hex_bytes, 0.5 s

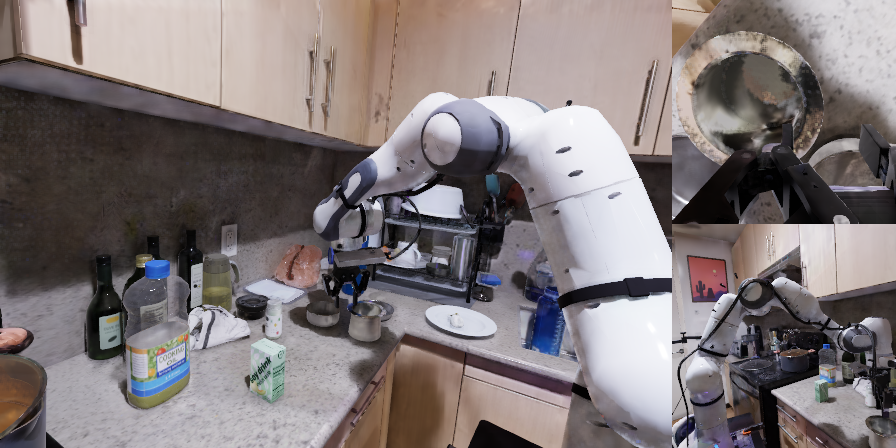R 56 375 905, 8 100 4, -95 9 -31, 54. Camera 470, 1 16 99, 100 -7 0

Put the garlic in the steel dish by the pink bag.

8134F97FE7AE8168EE659
